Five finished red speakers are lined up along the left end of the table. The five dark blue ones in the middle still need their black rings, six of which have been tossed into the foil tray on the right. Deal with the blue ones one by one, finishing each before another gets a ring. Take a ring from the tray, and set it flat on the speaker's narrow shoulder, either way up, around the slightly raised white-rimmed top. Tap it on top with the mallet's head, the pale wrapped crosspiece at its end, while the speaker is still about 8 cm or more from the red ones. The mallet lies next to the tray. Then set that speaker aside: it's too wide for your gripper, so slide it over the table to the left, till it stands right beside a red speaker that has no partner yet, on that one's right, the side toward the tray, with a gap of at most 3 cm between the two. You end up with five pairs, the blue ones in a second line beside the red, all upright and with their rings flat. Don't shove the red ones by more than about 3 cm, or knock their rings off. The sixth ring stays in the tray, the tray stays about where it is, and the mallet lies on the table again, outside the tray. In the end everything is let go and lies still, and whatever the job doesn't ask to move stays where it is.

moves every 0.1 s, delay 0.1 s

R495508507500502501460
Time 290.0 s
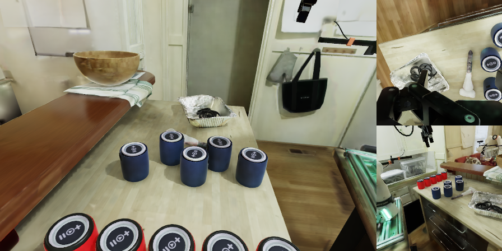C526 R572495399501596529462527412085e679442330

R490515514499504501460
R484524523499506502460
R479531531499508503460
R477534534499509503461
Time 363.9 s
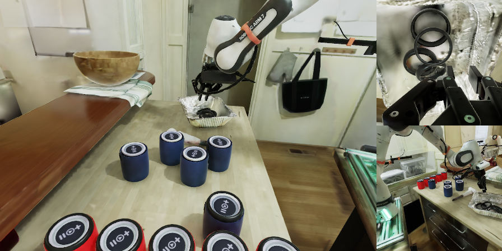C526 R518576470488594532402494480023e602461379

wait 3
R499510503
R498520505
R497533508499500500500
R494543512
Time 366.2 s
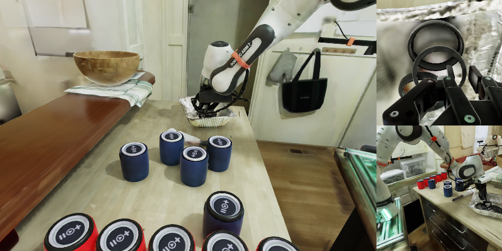C526 R519598474490595529402496481023e595474387

R489508509500499504500
R489508509500499504500
R491508508
R494507506
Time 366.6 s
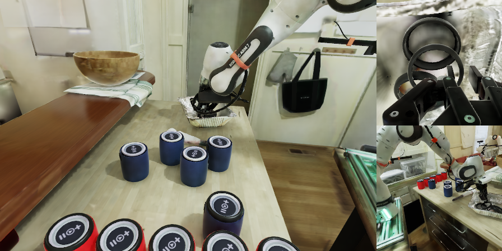C526 R517599475488595529402493480023e595476388

R496504503
R498500500
R499498499
R500497498
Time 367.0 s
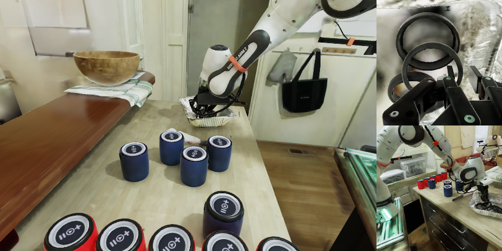C526 R515601477486595529402492480023e594478389

R502498498
R503498498
R503498498
R503498498
R503498498
R503498498
R503498498
R503498498
R503498498
R503499498
R503499498
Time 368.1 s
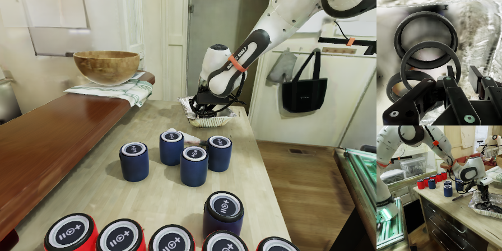C526 R515600477486595529402492480023e594477389

R502499498
R501500499
R501500499
hold
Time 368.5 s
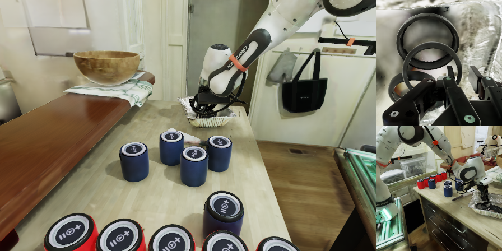C526 R516600476486595529402492480023e595477389

R500500500501500499478
R499500500501500499478
R499500500501500499481
R500500500500500500491
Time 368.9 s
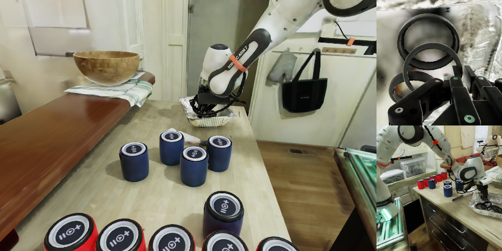C526 R516600476487595530402493479006e594477388

R500501501500500500494
R501501501500501500494
R501501501500501500494
R500501501
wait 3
R500493499
R502486498
R504475496
R506467494
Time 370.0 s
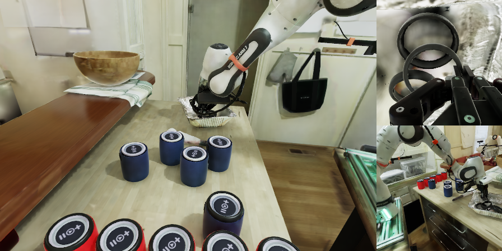C526 R516598476487594530402493480006e595475388

R511456490
R515448486
R516451485
R515457484
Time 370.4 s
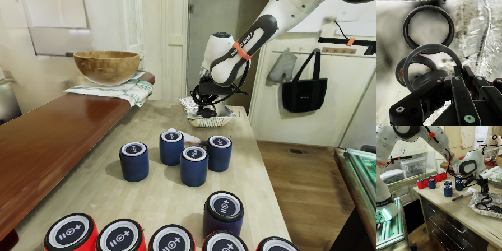C526 R517586475486594530402492481006e599468385

R513473487
R509486491
R507496495
R504500497
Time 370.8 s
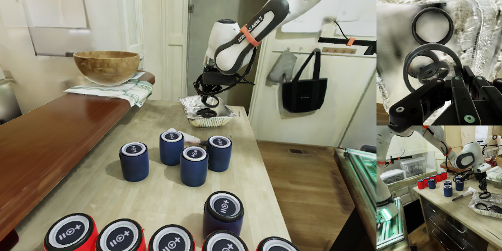C526 R520579472486595529402492481006e602462382

R503500499
R502498500
R501498500
R500497500
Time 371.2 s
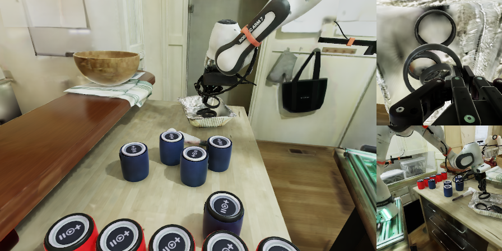C526 R520580472487595530402493481006e602462382

R500498499
hold
hold
hold
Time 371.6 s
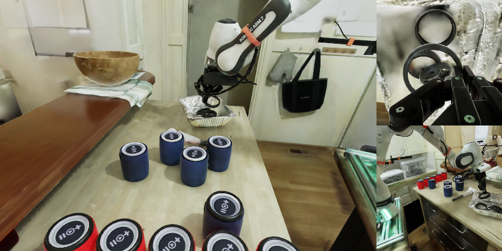C526 R520579472487595530402493480006e603461381

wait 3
R500494490499496499494
R500489480498493498494
R501484466496489497494
R501480455495486496494
R503479450494485496494
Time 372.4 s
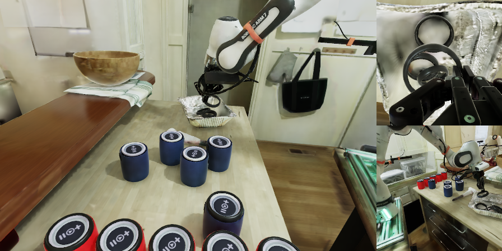C526 R520576465487595527404495473006e605458379

R504482447494484496494
R506486447494484495494
R506490447494484495494
R505494461495488497494
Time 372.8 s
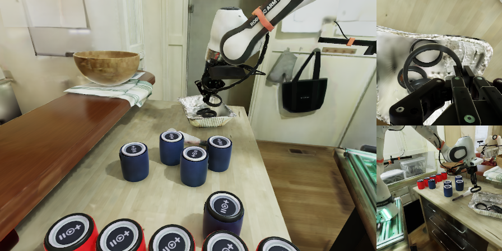C526 R520572450488597520408497460006e610453374

R504496462495488497494
R504498460495487497494
R503499454494486497494
R501498463495489498494
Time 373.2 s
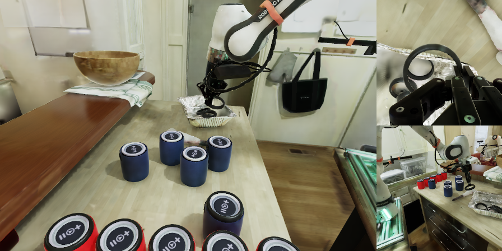C526 R521571439490598516414499450006e613449371

R501497461494489498494
R501497459494488498494
R501497453493487497494
R500497463495490498494
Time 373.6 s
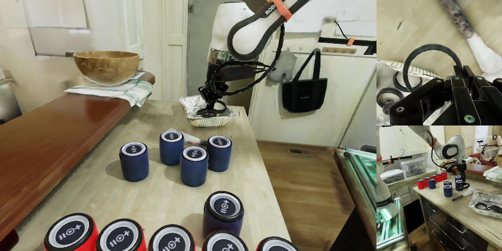C526 R522571427492599511420500440006e615447368

R500497461494489498495
R500497459494488498494
R500497454493486498495
R499497464495490499495
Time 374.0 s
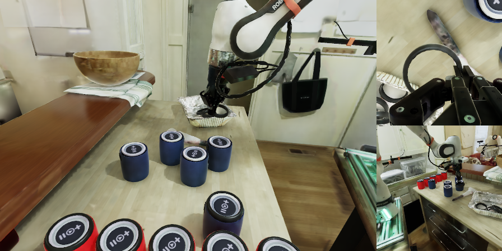C526 R523572416495600506427500432006e617446365

R499496462494489498495
R500496460494489498495
R499496454493487498495
R498496464494490499495
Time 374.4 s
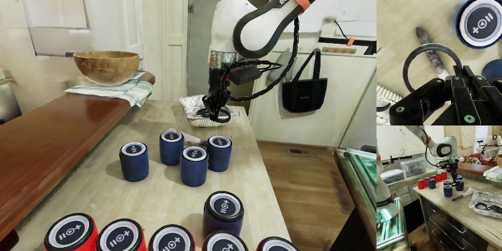C526 R523572404498600502434500424006e618444363

R498499464494489499495
R498502466494489498495
R498504466494489498495
R497504469494490499495
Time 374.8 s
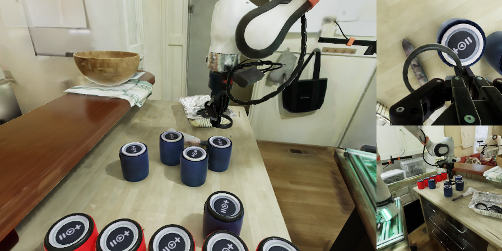C526 R524573394501600498443499418006e619444361

R496503474495492499495
R496504480495493500495
R495505485496495500495
R494505487496495500495
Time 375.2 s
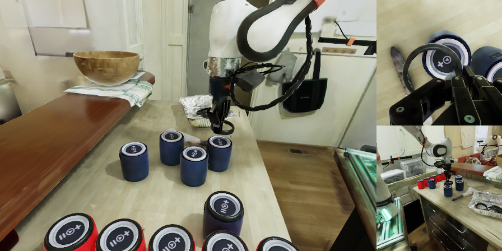C526 R525574388503600496449498414006e618444360

R494506489496496500495
R493506489496496500495
R492507489496496500495
R491508489495496500495
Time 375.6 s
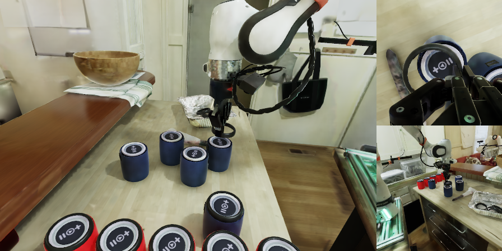C526 R526575385504600495452498412006e618444359

R491507491496497501495
R490506494496498501495
R490504496496499501495
R489503497496500501495
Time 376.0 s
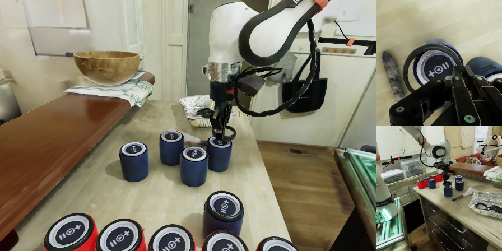C526 R526576384505600495453498412006e618444359

R489503497497500501495
R489503497497500501495
R489502498497499501495
R490502500
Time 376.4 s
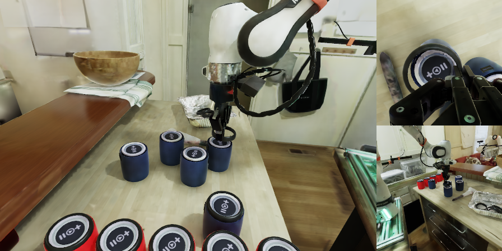C526 R525577383505600493454496412006e617444360

R493501501
R496500502
hold
hold
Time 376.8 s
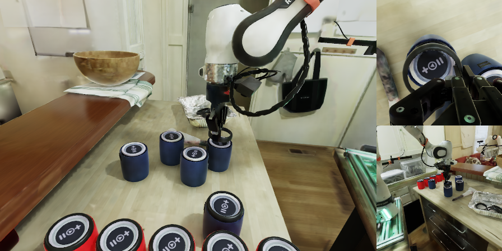C526 R523577383504600492454494411006e615445361

R502499500
R502499500
R502499500
R502499500
R502499500
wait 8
R502503499
R503506499499500501495
R503507498
R503510499
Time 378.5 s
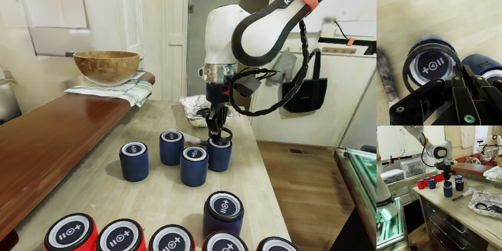C526 R524578383505599491454494411006e615445361

R501511499
R499512499
R497514499
R495512499
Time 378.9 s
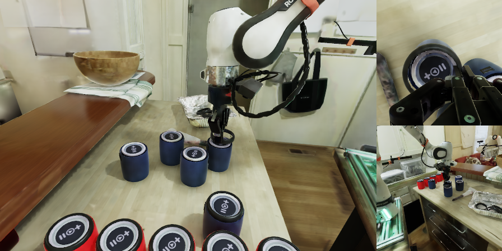C526 R525579383506599490454494411006e615445361

R494511500
R494510500
R494509500
R494508500
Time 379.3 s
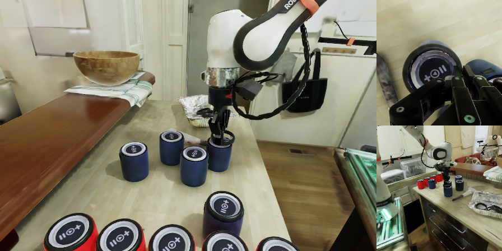C526 R525580383506599490454494411006e615446361

R494508500
R495507500
R497506500
R498503500
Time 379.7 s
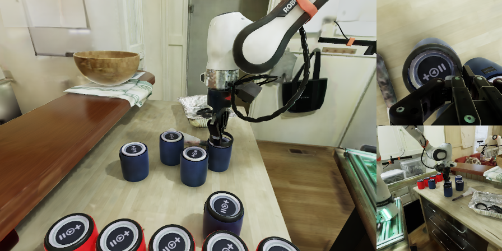C526 R524582383504599490454493411006e614446362

hold
hold
hold
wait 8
R500499500500500500514
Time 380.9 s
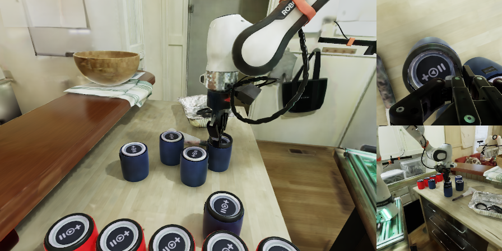C526 R524582383503599490454493411006e614446362

R500499500500500500511
R501499500500500500510
hold
hold
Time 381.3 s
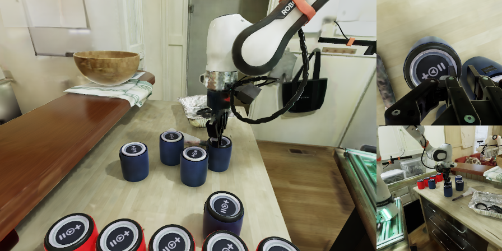C526 R524582383503599490454493411017e614446362

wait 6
R501491500
R501482500
R497474512502498500540
R493469525505495499540
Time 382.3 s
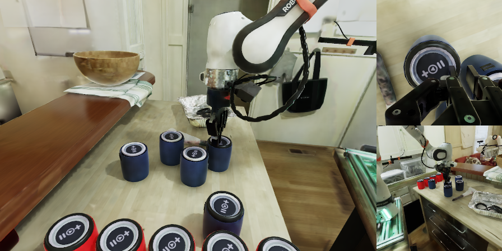C526 R523579383502600491454493411020e615446361

R488476538506494499536
R485486547507493498527
R484496550507493498517
R482504551506494497508
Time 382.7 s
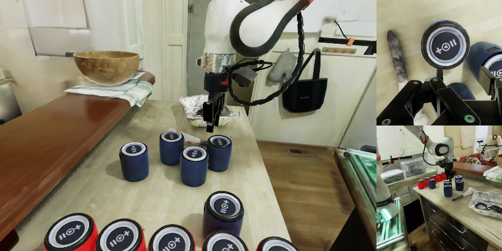C526 R520571393501600497460497409057e616445362

R479509551506494497500
R478511551506494497500
R477513552506493497500
R477513553507493496500
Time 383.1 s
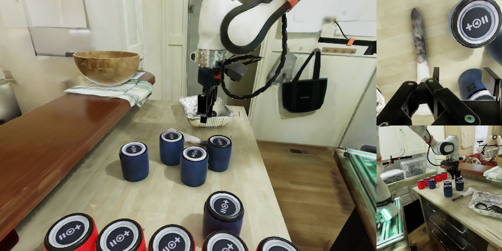C526 R515571407500600502465502406057e612448366

R477514552507493496500
R479523544506494497500
R483531535504495497500
R486535528503497497500
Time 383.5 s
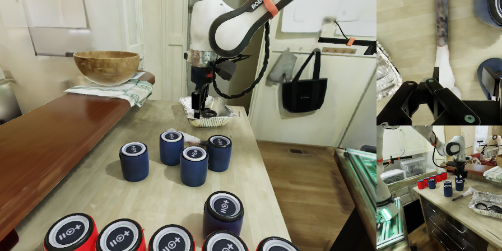C526 R511574419501600507470507405057e607453370

R487535523503497498500
R488529520503498499500
R489525515503498499500
R491522512503499499500
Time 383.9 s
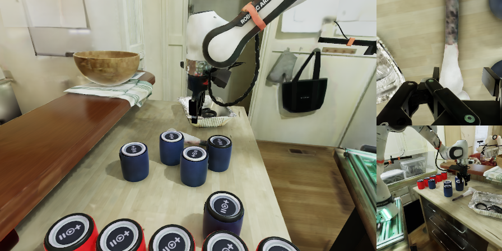C526 R509581422503600507471507405057e603457373

R492520510503499499500
R493519509503499499500
R494519509503499500500
R494520509503499500500
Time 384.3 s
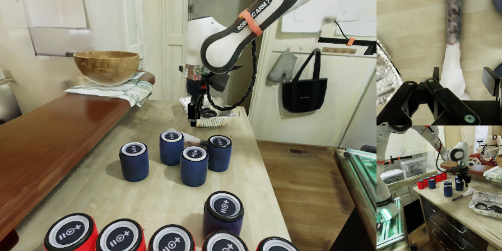C526 R509584423503600507472507404057e601459374

R495519509503499500500
R496516508503499499500
R496513508503499499500
R495511508503499499500
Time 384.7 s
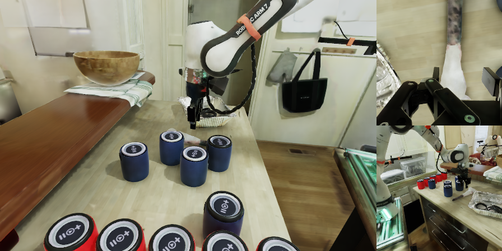C526 R509586423503600507472507404057e600460375

R495509508503499499500
R495509508503499499500
R495509506
R496507504
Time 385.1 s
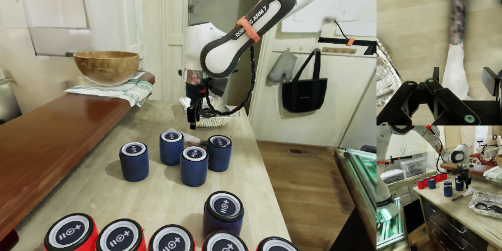C526 R508587424503600508473509404057e599461375

R497504502
hold
hold
R501498499
